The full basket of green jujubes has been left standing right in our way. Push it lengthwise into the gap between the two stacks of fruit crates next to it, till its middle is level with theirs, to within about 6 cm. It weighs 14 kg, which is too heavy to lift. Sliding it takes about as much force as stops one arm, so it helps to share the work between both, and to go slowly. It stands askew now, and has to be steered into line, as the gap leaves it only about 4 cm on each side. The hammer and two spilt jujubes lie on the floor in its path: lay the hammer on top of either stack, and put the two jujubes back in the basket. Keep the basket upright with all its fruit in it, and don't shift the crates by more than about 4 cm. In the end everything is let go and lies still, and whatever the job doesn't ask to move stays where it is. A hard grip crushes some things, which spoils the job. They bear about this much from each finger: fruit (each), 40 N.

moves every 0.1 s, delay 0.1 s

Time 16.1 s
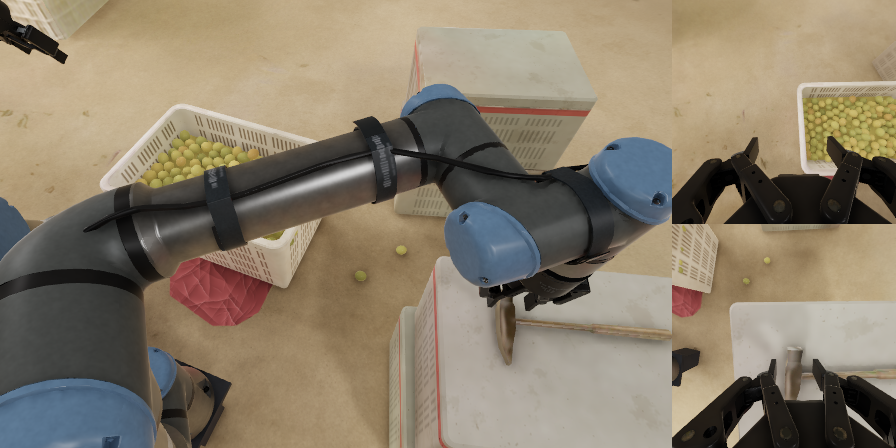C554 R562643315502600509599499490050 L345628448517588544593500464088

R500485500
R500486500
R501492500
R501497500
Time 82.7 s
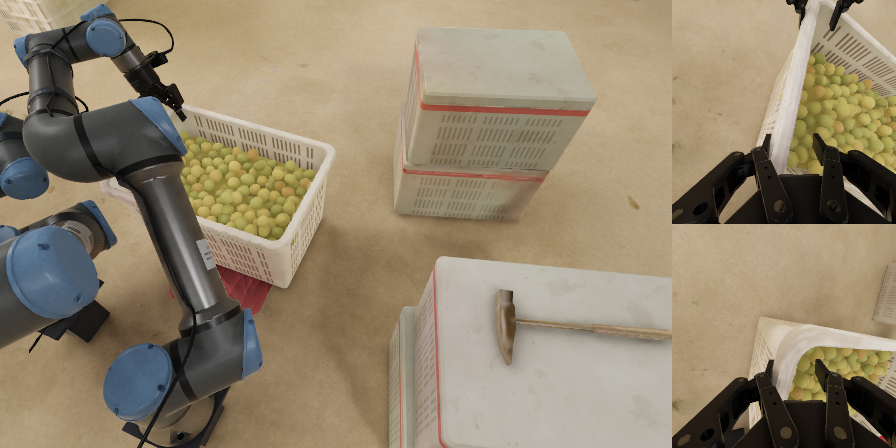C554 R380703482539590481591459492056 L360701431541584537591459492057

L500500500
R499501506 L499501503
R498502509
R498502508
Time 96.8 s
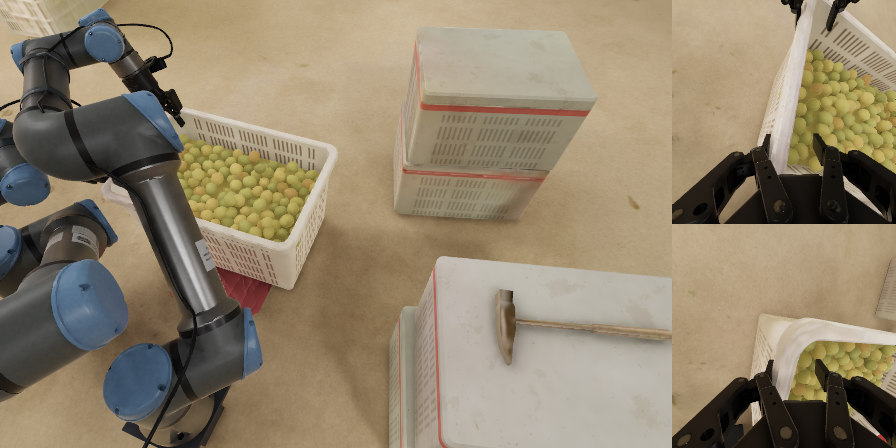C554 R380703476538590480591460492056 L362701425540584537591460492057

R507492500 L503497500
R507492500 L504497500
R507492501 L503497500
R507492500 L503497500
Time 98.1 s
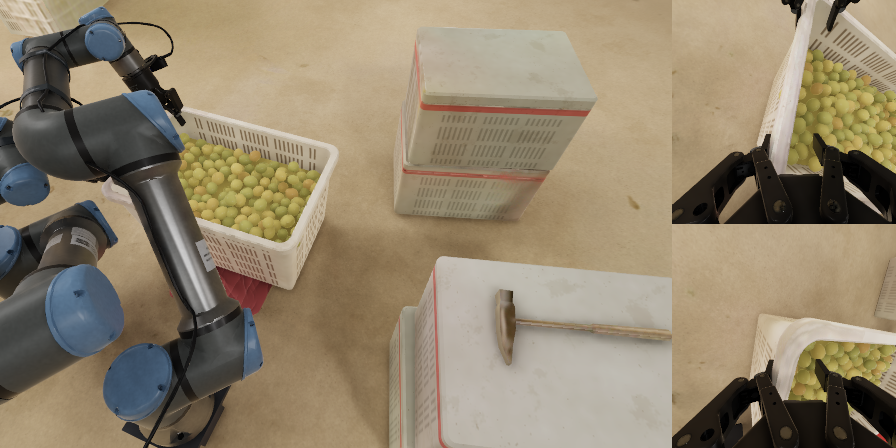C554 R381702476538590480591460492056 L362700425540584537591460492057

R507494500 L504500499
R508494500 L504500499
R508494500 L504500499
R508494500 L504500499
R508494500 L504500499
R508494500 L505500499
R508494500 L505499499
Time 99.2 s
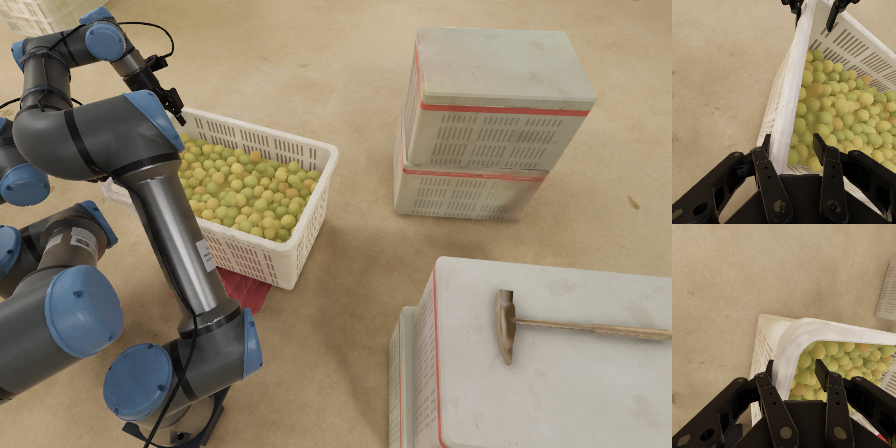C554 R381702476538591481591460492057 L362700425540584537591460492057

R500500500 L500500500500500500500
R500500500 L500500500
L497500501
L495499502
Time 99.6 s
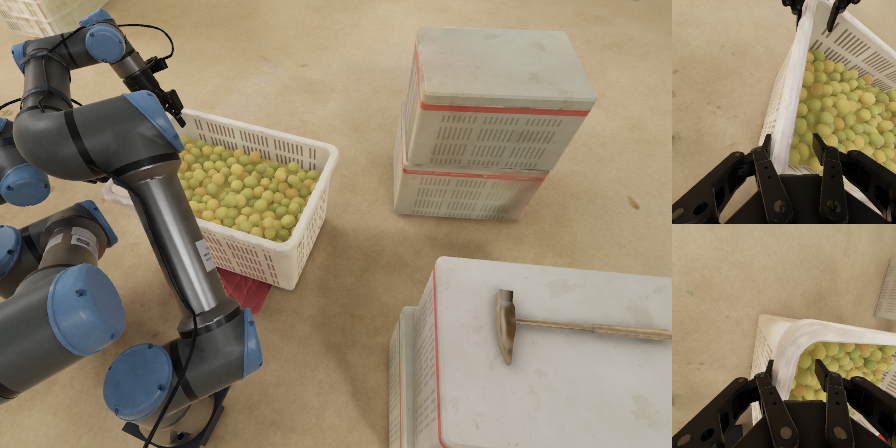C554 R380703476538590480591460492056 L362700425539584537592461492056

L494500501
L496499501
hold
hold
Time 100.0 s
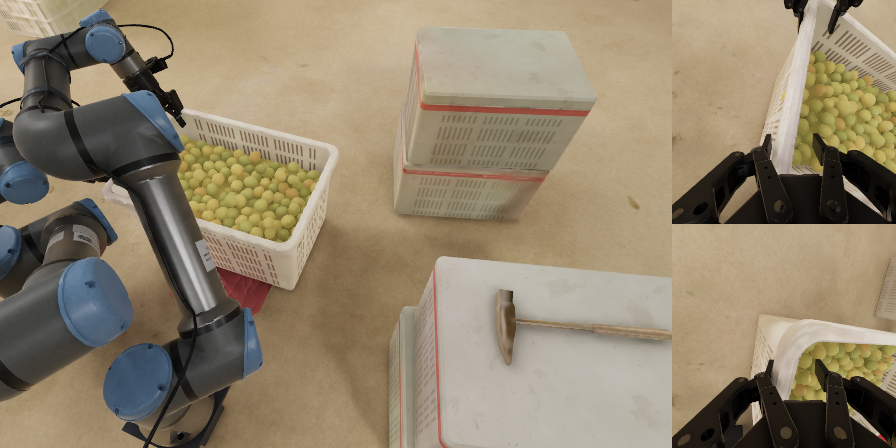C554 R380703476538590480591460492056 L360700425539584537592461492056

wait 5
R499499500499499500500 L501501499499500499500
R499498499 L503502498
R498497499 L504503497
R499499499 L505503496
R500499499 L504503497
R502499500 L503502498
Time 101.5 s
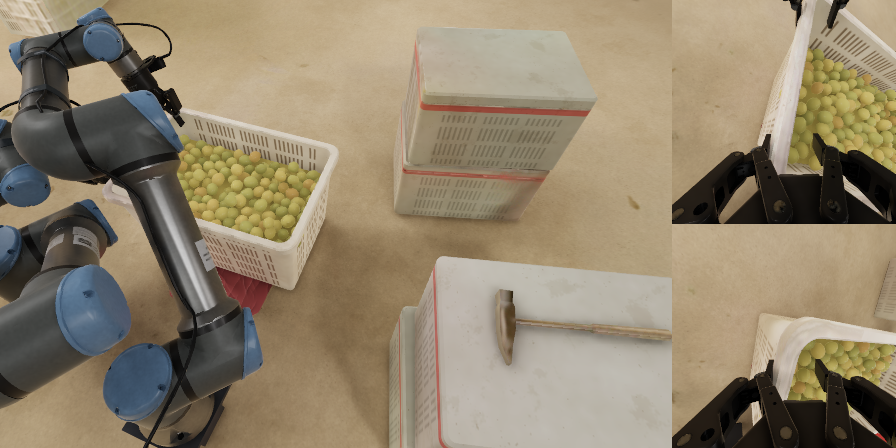C554 R380702476538590480591460493056 L362701424540584537591460492057

R507497500 L503500499
R507497500 L503499499
R507496499 L503499499
R508496499 L503499499
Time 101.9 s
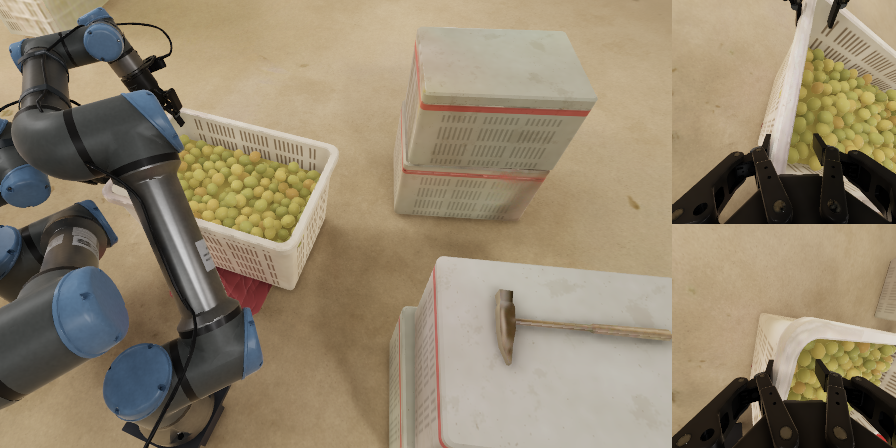C554 R380702476538590480591460493056 L362701424539584537592461492057

R508495500 L504498499
R508495500 L504498499
R508495499 L504498499
R508495500 L504498499
R508495500 L504498499
R508495500 L504498499
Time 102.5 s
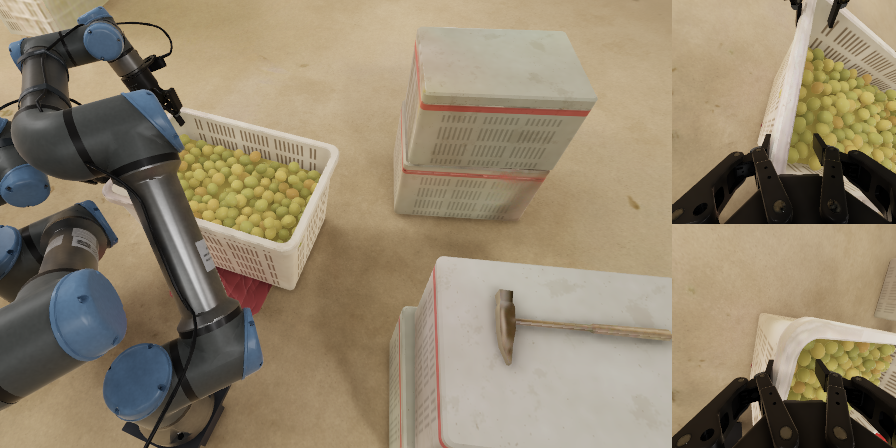C554 R380701476538590480591460493056 L363700424539584536592461492057

R508495500 L504498499
R508496500 L504499499
R509496500 L504499500
R508497500 L504500500
R508497500 L504500499
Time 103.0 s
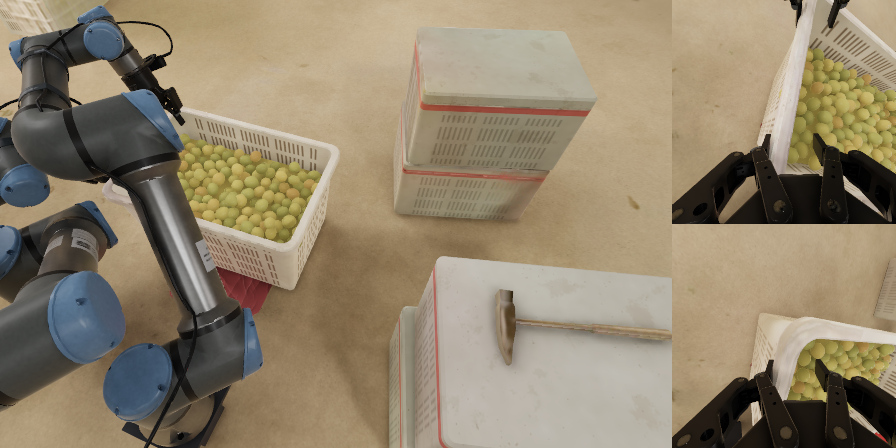C554 R381701475538590480592460493056 L363700424539584537592461492057

R508497500 L504500499
R508497500 L504500499
R508497500 L504500499
R508497500 L504500499
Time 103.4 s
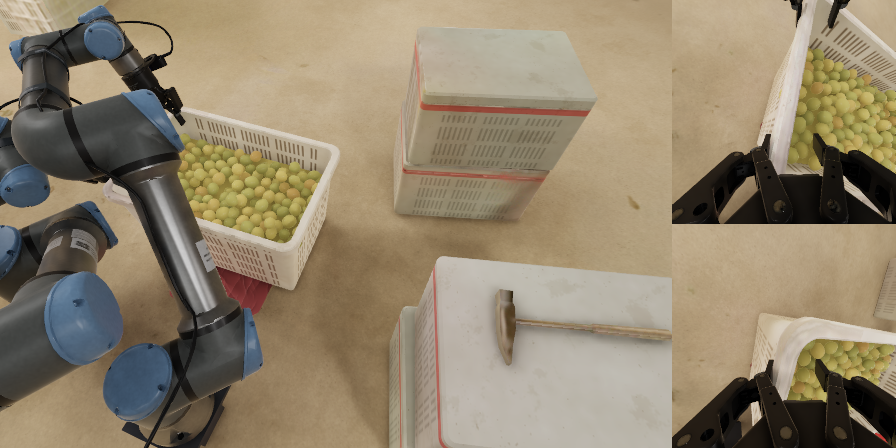C554 R381701476538591480592460493056 L363699424539584537592461492057

R509497500 L504500499
R509497500 L504500499
R509497500 L505500499
R509497500 L505500499
R509497499 L505500499
R509498499 L504501499
R509497499 L505500499
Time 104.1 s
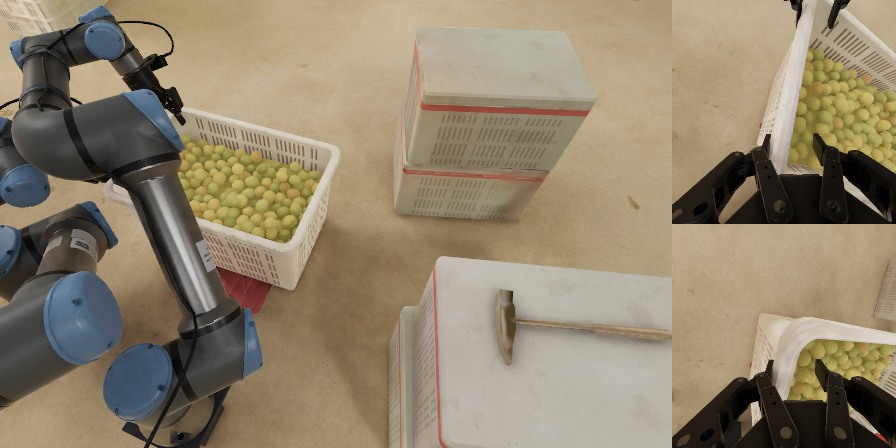C554 R381701476538591480592460493057 L363699424539584537592461492057

R509498500 L504500499
R509497499 L504500499
R509498499 L504501499
R509497500 L504500499
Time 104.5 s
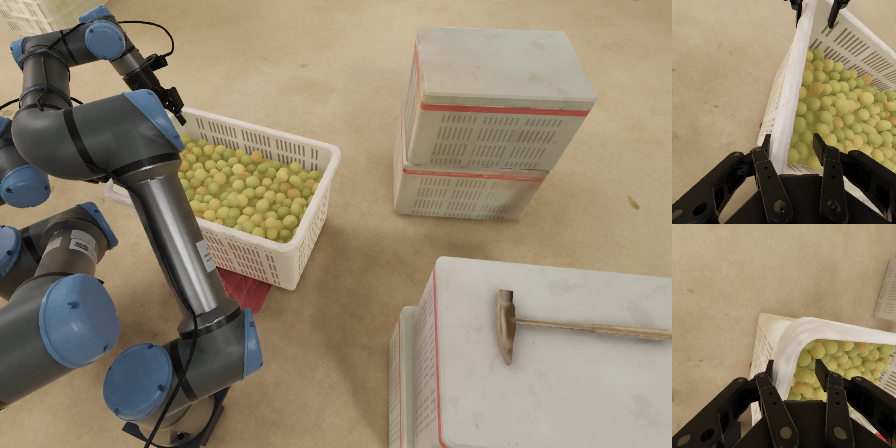C554 R381701475538591481592460493057 L363699424539584537592461492057

R500500500500500500500 L500500500500500500500
R500500500 L500500500
L499499498
R500502501 L495502500
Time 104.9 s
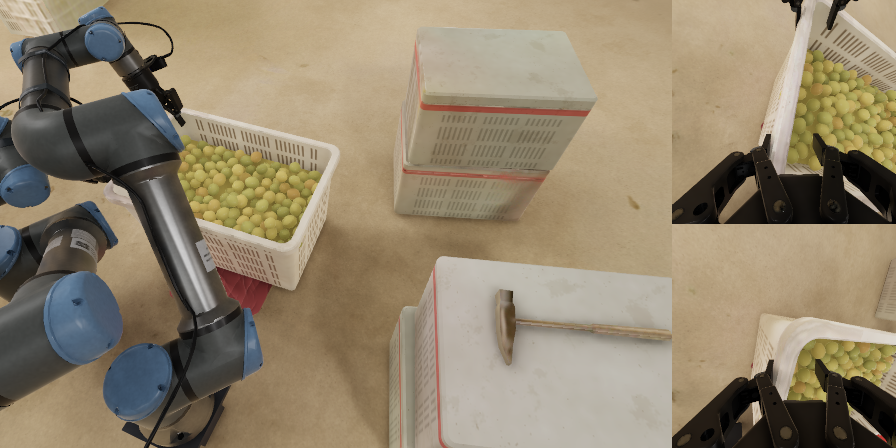C554 R381702476537591481592461493056 L363700424539585537592461492057

R500502500 L491502500
L495502500
R500502500 L496502500
R500502500
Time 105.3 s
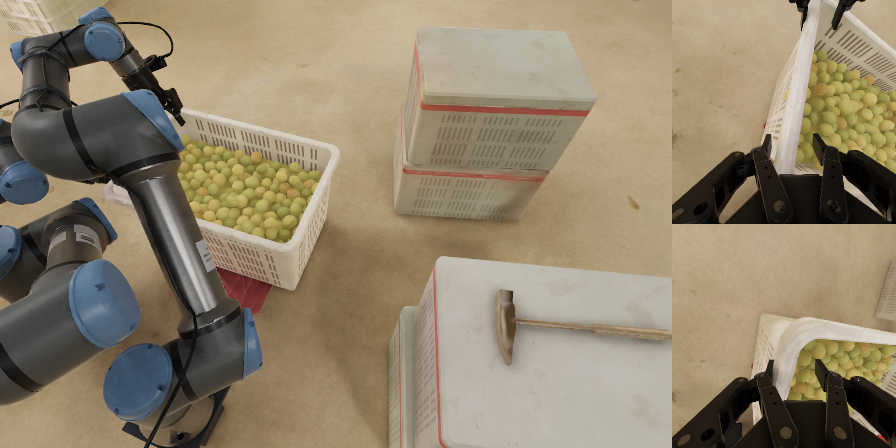C554 R380702476537591481592461493056 L360700424539584537592461492056

R500502500
hold
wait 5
R501500500500500499500 L502500500
L504501499499500499500
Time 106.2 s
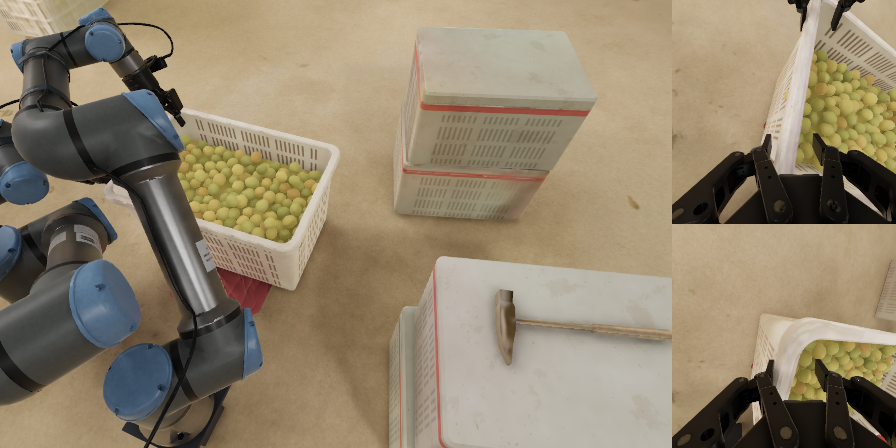C554 R380702476538591481592461493056 L360700424539584537592461492056

L505501499
L505501499
R500500499 L505501499
L505502499
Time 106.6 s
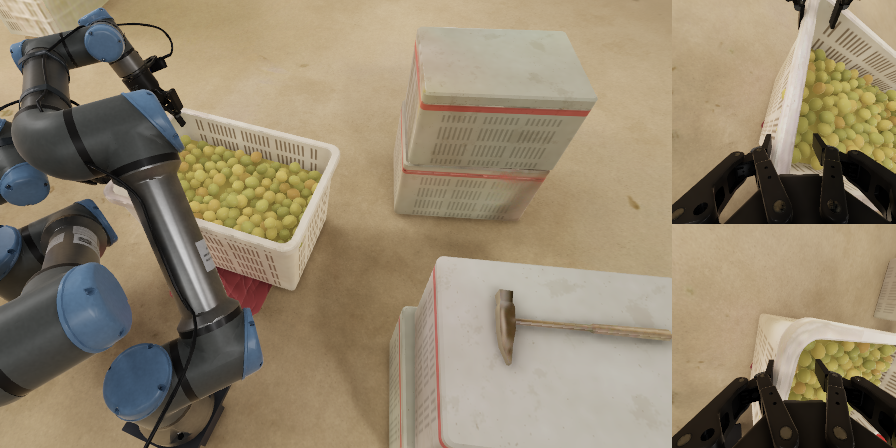C554 R381702476538590481591460493056 L362701424540584536591460493056

R502499499 L503501499
R502498500 L502500499
R504497500 L501499499
R504498500 L502499500
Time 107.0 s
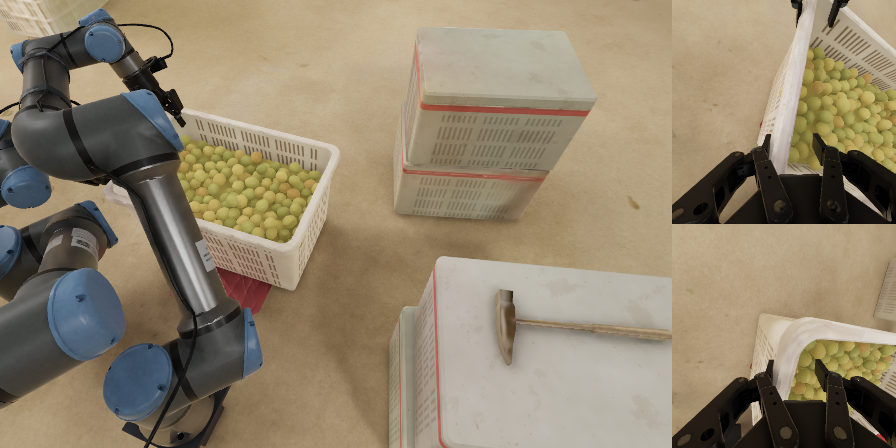C554 R381702475538590481591460493056 L363701424540584536591460493056

R505497499 L503499500
R506497499 L503499500
R506496499 L503498500
R507496499 L503498500
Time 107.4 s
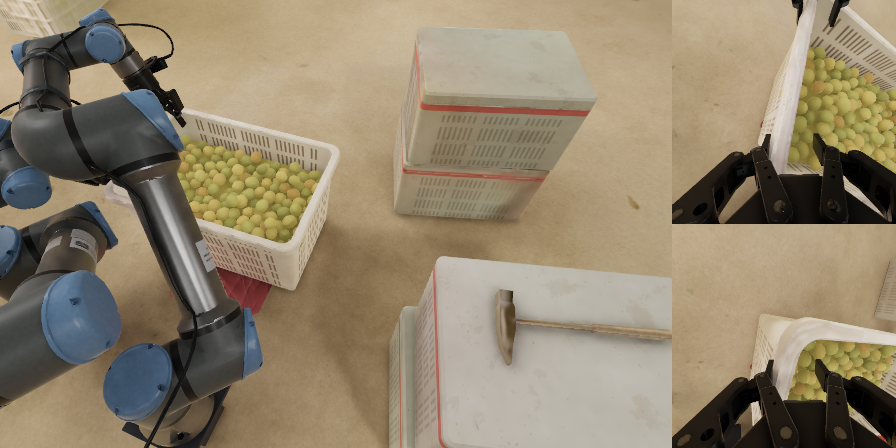C554 R381702475538590481591460493056 L363701424539585536592461493057

R507495499 L504497500
R507495499 L504497500
R507494499 L504496499
R507494499 L504496500
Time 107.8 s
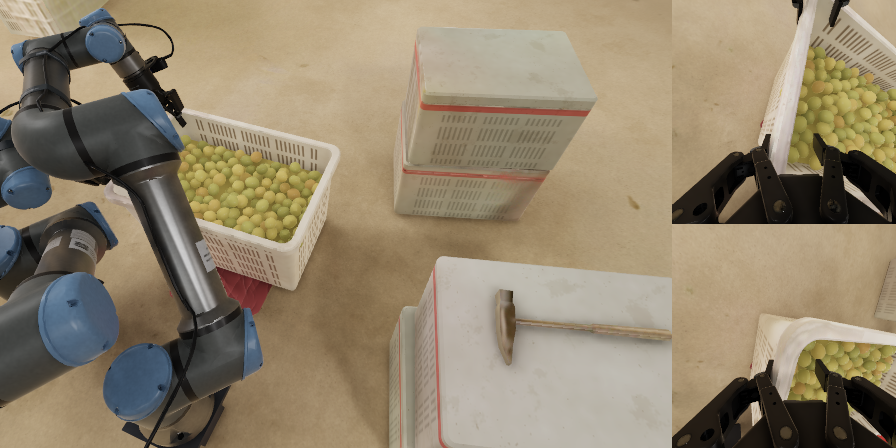C554 R381702475538590481591460493056 L363701423539585536592461493057

R500500500 L500500500
R500500500 L500500500
R497502502
L498502501
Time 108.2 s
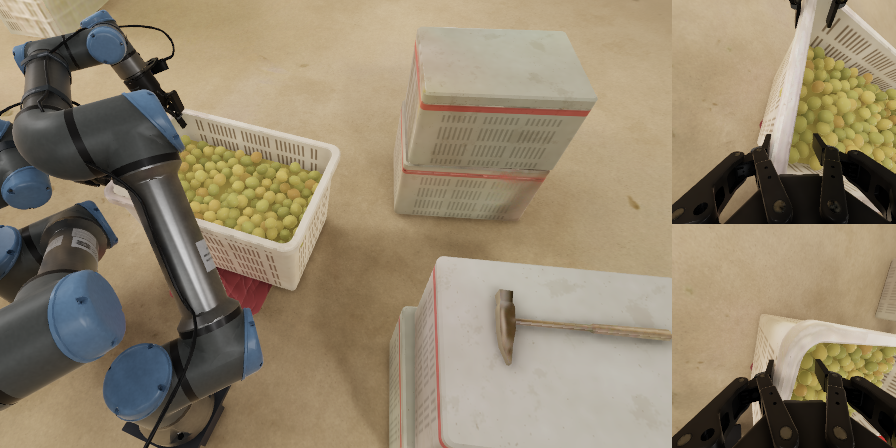C554 R381703476538590480591460493056 L363702423540584536591460493056

R498502500
hold
hold
hold
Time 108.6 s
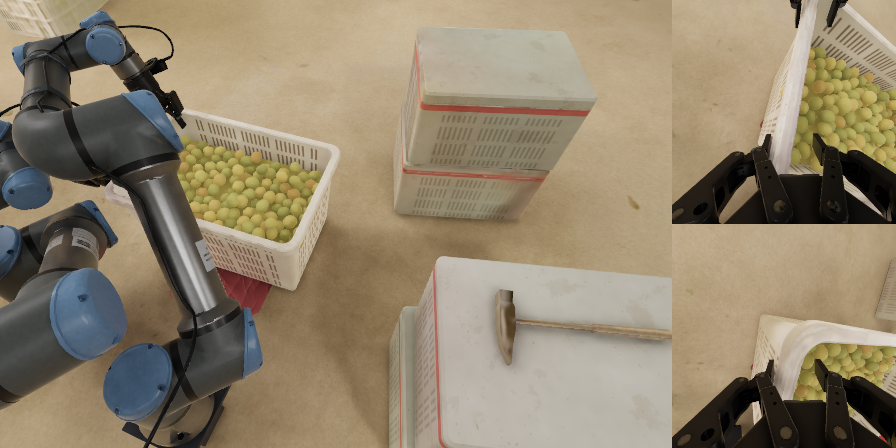C554 R380704476538590481591460493056 L363702424540584536591460493056

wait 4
R500497500 L500499500
R500495499 L500498499
R501494498 L500497499
R500493499 L500497499
R502495499 L501498500
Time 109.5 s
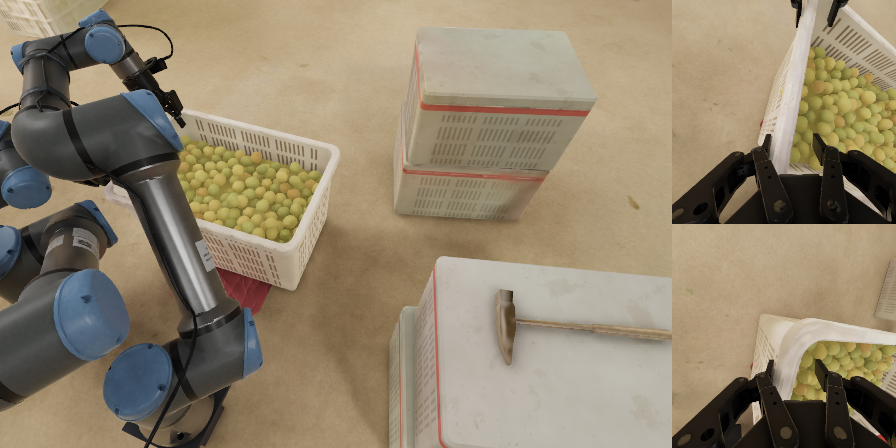C554 R381703475538590481591460493056 L363701423540584536591460493056

R503496500 L502498500
R504497500 L502499500
R504498500 L502499500
R505498500 L502500500
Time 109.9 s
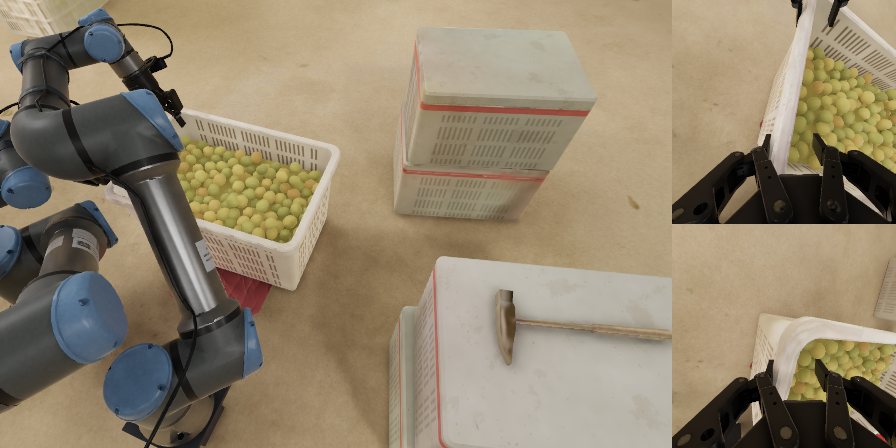C554 R381702475538590481591460493056 L363701423540584536591460493057

R506497500 L503500500
R507497500 L503499499
R507496499 L503498499
R507496499 L503498499
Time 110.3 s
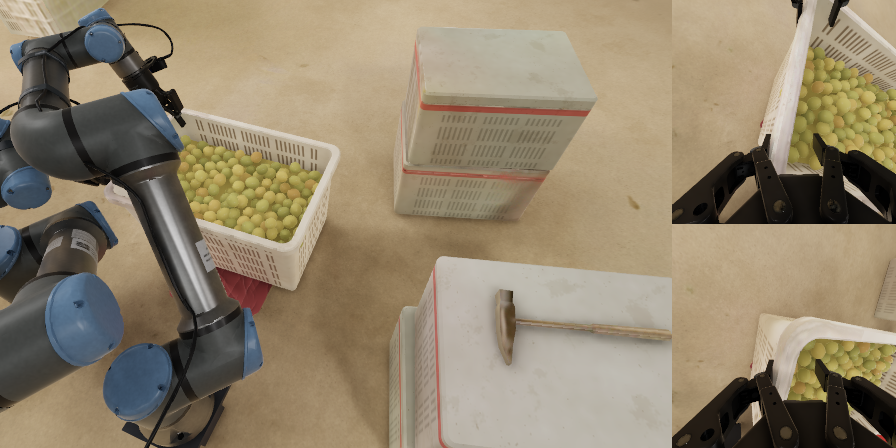C554 R381702475538590481591460493056 L363701423539585536592461493057

R507495500 L503497500
R508495500 L504497500
R508494500 L504497500
R508494500 L504497500
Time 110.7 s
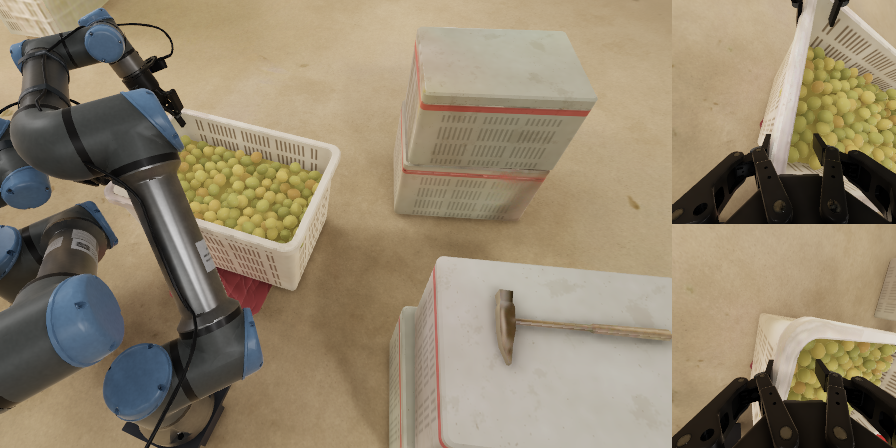C554 R381702475538591481592460493056 L364701423539585536592461493057

R508494500 L504497500
R508494500 L504496500
R508494500 L504496500
R508495500 L504497500
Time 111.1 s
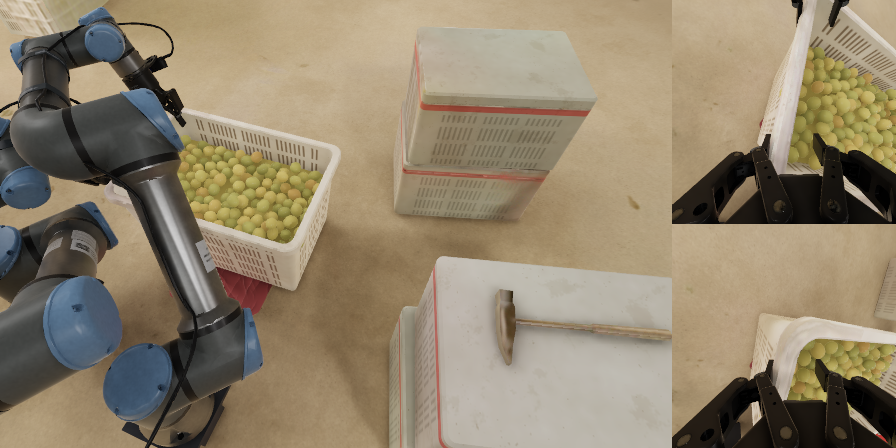C554 R381701475538591481592460493056 L364700423539585536592461493057

R508495500 L504498500
R508496500 L504498500
R508496500 L504498500
R508496500 L504499500
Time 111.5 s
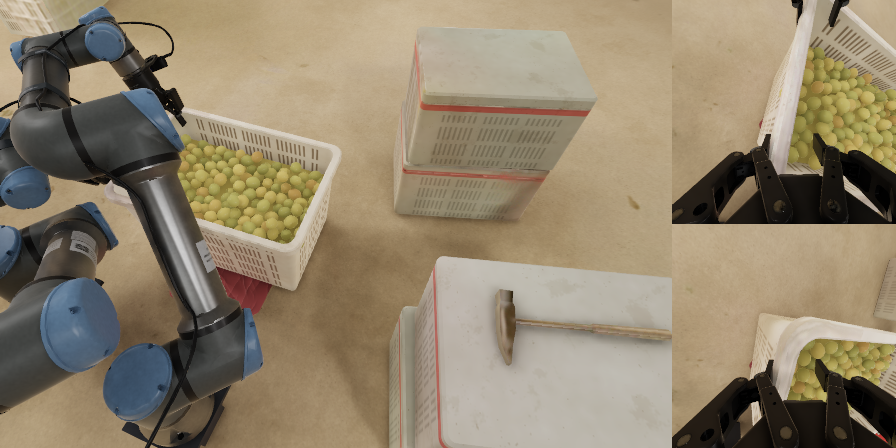C554 R382701475538591481592460493056 L364700423539585536592461493057

R508496500 L504499500
R508497500 L504499500
R508497500 L504499500
R509497500 L504499500
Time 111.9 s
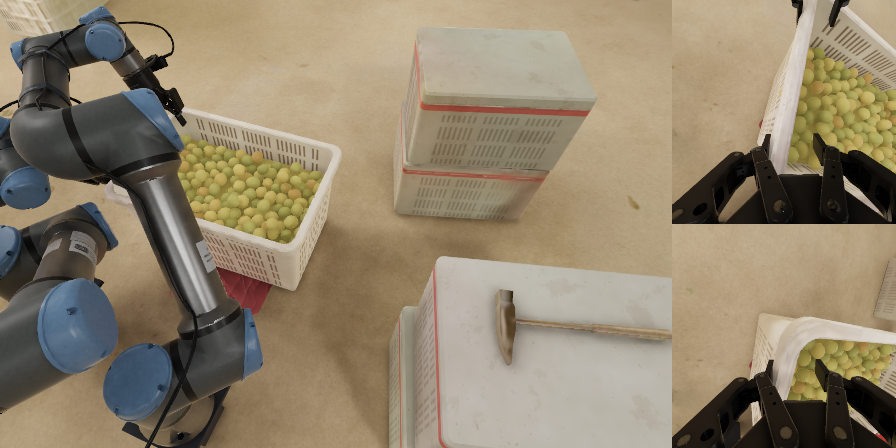C554 R382701475538591481592460493056 L364700423539585536592461493057

R509496500 L505499500
R509497500 L505499500
R509496499 L505499499
R508497499 L504500499
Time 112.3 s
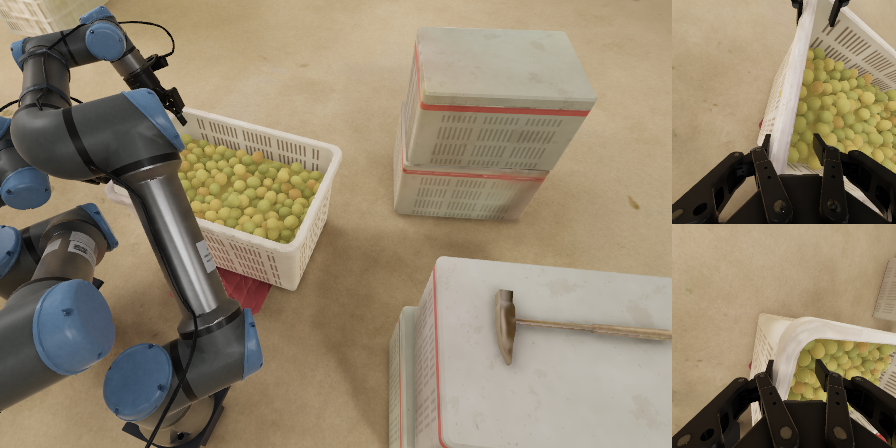C554 R382701475538591481592460493056 L364700423539585536592461493057

R509497499 L505499499
R509497499 L504499499
R509497499 L505499499
R509497500 L504499500
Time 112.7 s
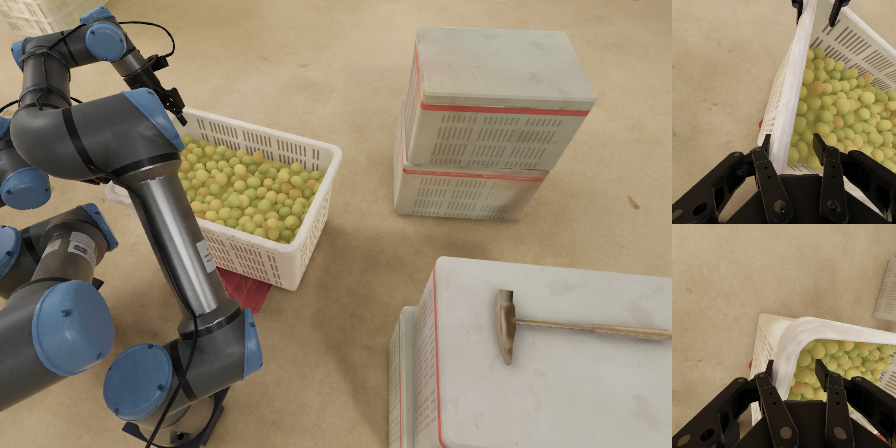C554 R382701475538591481592460493056 L365700423539585536592461493057

R500500500 L500500500500500500500
R500500500500500500500 L500500500
R500499500 L496499500
R496498500 L495501500
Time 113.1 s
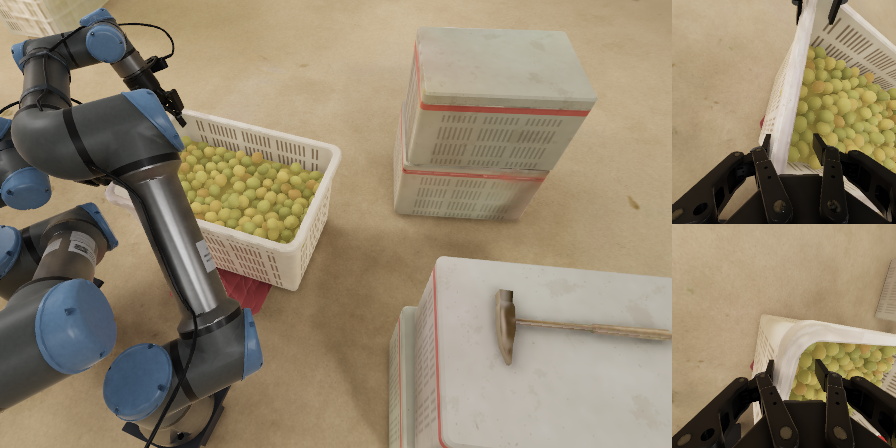C554 R381702475538591481592461493056 L364701423538585535592461494057

R495499501 L491500499
R496500501 L495501500
L496500500
hold
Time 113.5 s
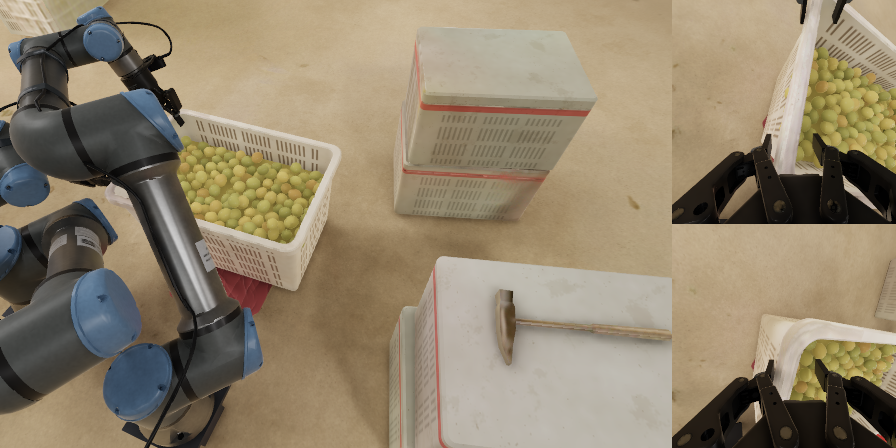C554 R380701475537591481592461493056 L361701422539585536592461493056

hold
hold
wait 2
R501500500 L502500500
R502500499500500498500 L504500500500500498500
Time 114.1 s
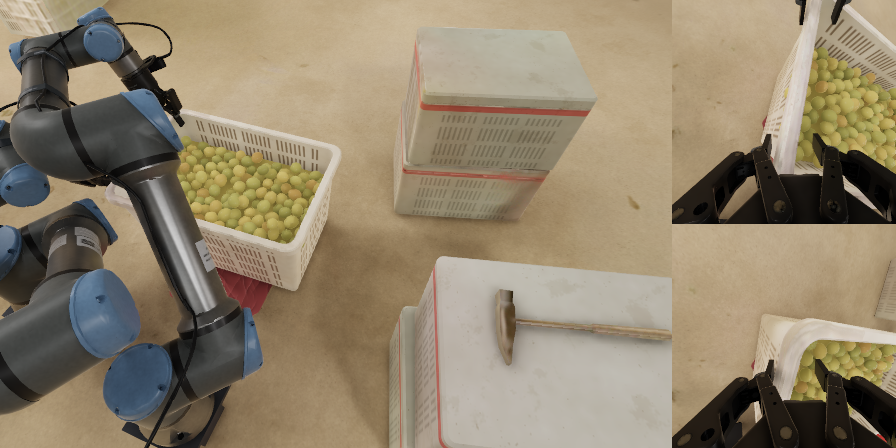C554 R380702475538591481592461493056 L361701422539585536592461493056

R503501498 L505501500
R503501498 L505502500
R501501498 L505502500
R501499499 L505501499
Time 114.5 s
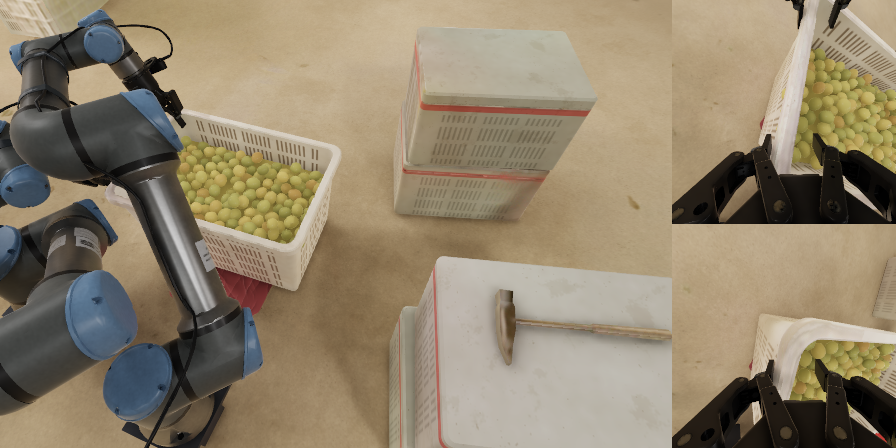C554 R381702475539590481591459493056 L363701423540584536591459493056

R502498499 L504501499
R503497499 L503501499
R504496500 L502501499
R504496500 L502501499
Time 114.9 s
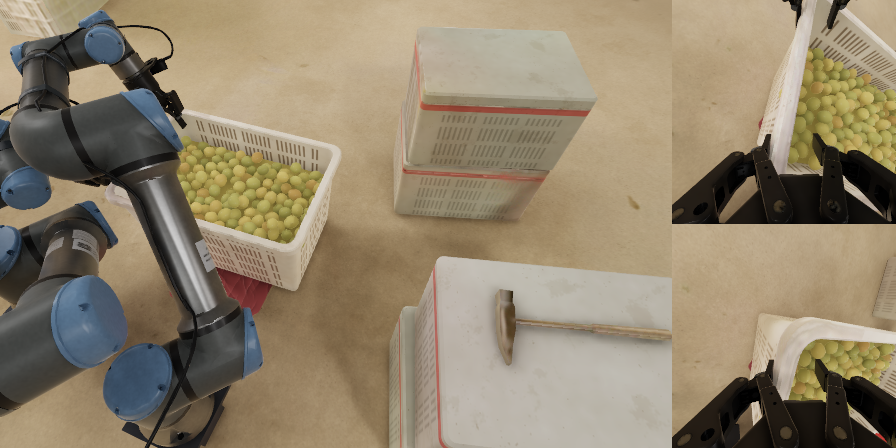C554 R382703474539590481591459493056 L364701423540584536591460493056

R505496500 L503501499
R506496500 L503501499
R506495500 L503500499
R506495500 L503499499
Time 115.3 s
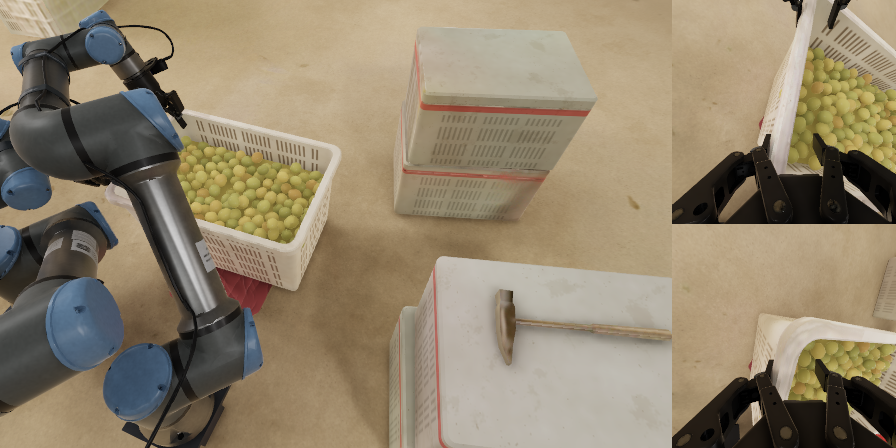C554 R382703474539590481591459493056 L364701423540585536591460493057

R506494500 L504499499
R507494500 L504499499
R507493500 L504498499
R507493500 L504498499
R508492500 L505497499
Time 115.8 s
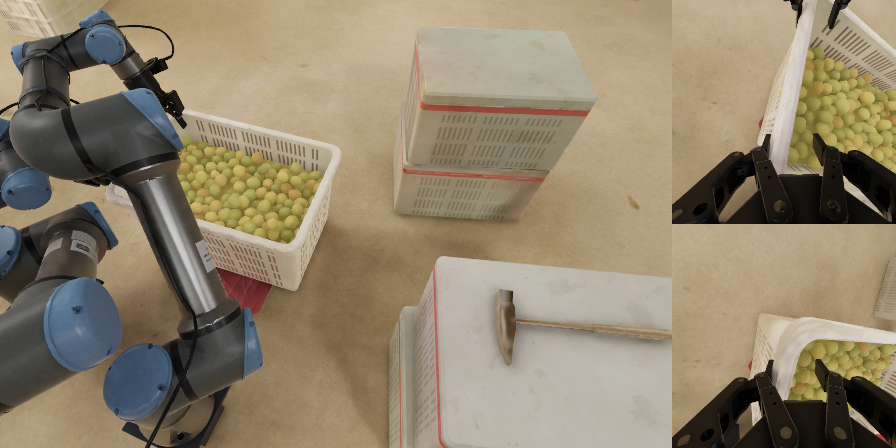C554 R382702474539590481591459493056 L364701423539585536591460494057

R508492500 L504497499
R508492500 L505497499
R508493500 L504498499
R508493500 L504498499
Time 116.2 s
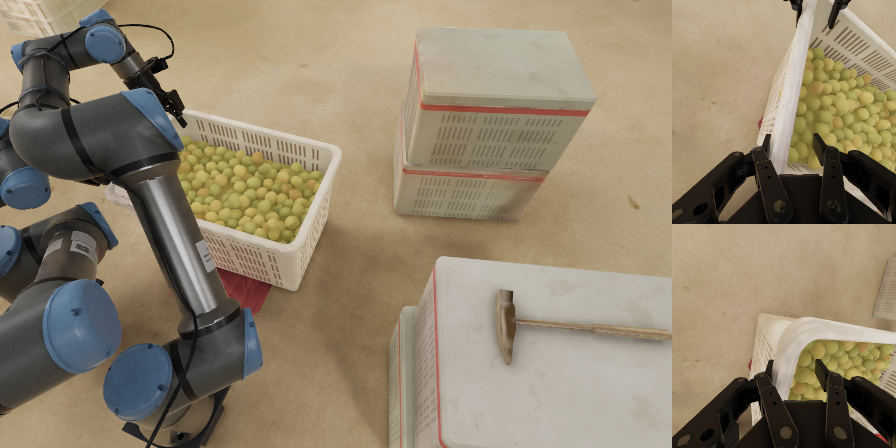C554 R382702474539590481591459493056 L365700423540585536591460493057

R507494500 L504499499
R508494500 L504499499
R508494500 L504499499
R508494500 L505499499
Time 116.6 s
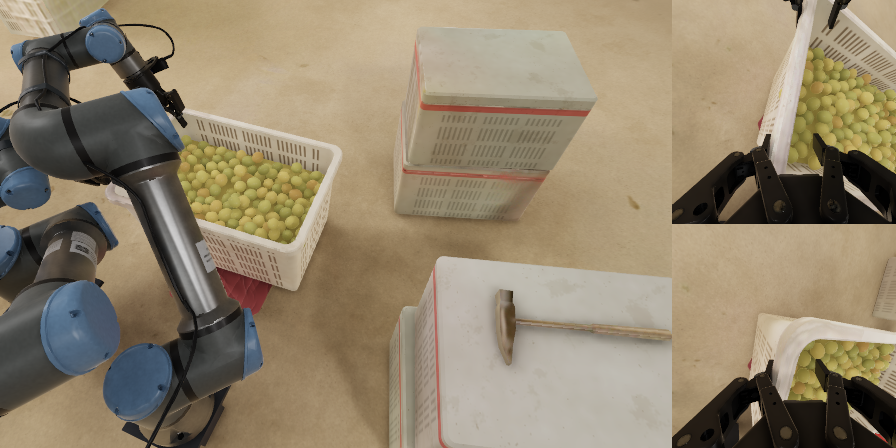C554 R382702474539590481591460493056 L365700423540585536591460493057

R508494500 L504500499
R508494500 L505499499
R508495500 L505500499
R508494500 L505500499
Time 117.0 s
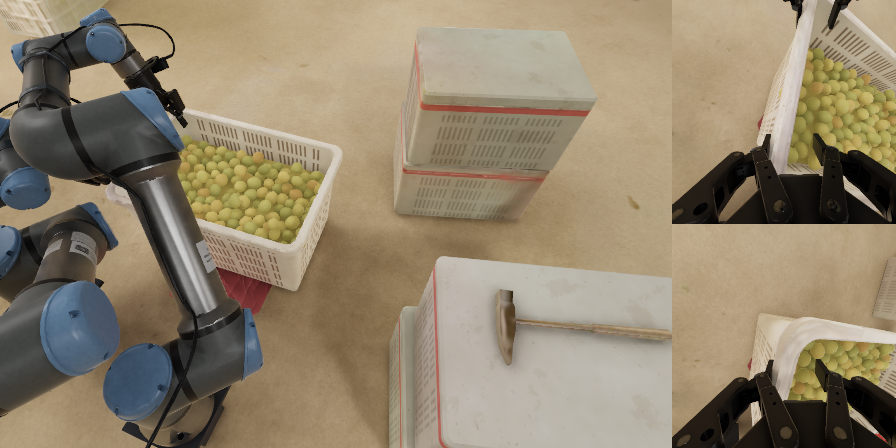C554 R383701474539590481591460493056 L365699423539585536592460493057

R508495500 L504500499
R508495500 L505500499
R508495500 L504501499
R508495500 L504500499
